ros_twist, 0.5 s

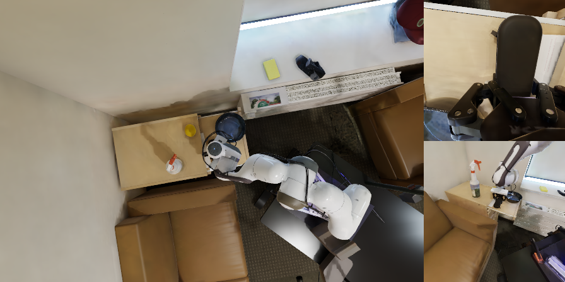R 641 128 -17, -2 2 -100, 64 77 0, 62. Camera 624 148 1579, 5 -4 -100, -81 -58 -2

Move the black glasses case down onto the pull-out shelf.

twist: {linear: {x: 0.001, y: 0.001, z: -0.001}, angular: {x: 0.00, y: 0.00, z: 0.01}}
gripper: {position: 0.022}
